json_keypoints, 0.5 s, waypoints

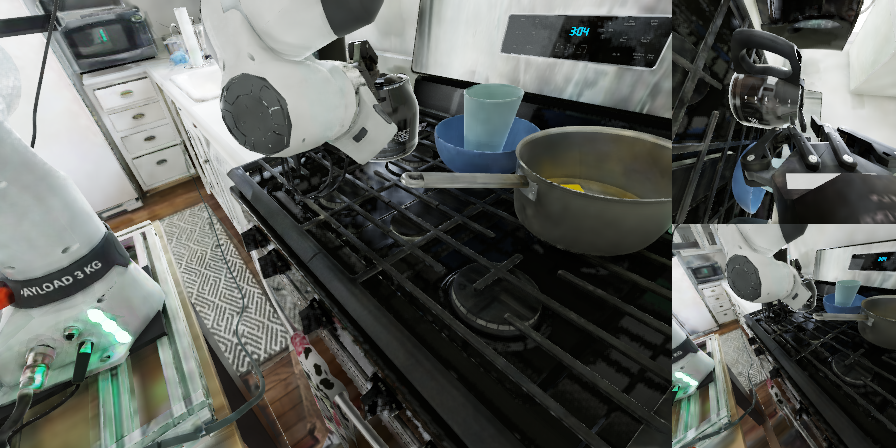R 511 -3 186, 81 54 -23, 16 18 97, 34. Camera 152 -463 356, 36 70 -61, 83 -54 -13
{"arm": {"points": [414.2, -67.7, 213.1, 507.0, -7.4, 159.4, 515.5, 2.1, 212.0]}}

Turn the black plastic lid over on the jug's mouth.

{"arm": {"points": [414.6, -69.4, 212.9, 507.3, -9.1, 159.2, 515.7, 0.5, 211.6]}}
